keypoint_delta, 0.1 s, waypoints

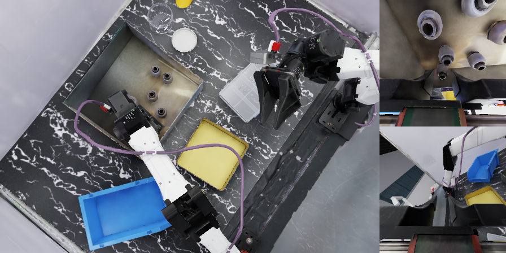R 183 712 114, -55 -13 -82, -67 66 34, 36. L -121 982 104, -7 99 7, 67 -1 74, 46. Camera 1027, 0 99 14, 100 0 0

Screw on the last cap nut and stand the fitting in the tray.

R500499499495504503502499500 L504484491504499505497500498
